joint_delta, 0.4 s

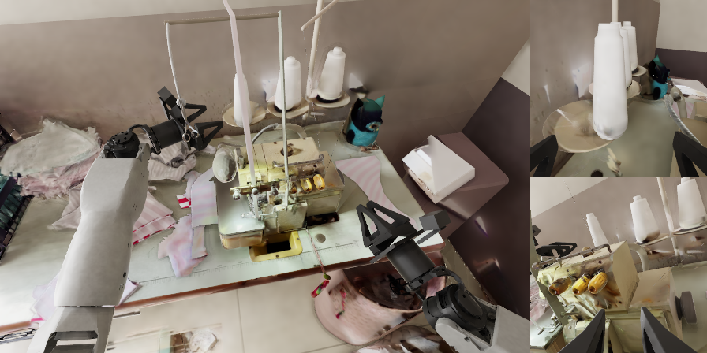R joints 33 -45 7 137 -48 11 -15, 421 -200 180, 95 30 11, 32 -89 -33, 28. L joints 30 21 -14 -80 25 15 55, 738 95 213, 43 -90 -1, -90 -43 1, 89. Torso joints -415. Base. Head -10 50. Camera 169 52 622, 64 -11 -76, -18 -98 0

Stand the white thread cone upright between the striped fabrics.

R500500500500500500500499 L510496500511498497500499 B500500500
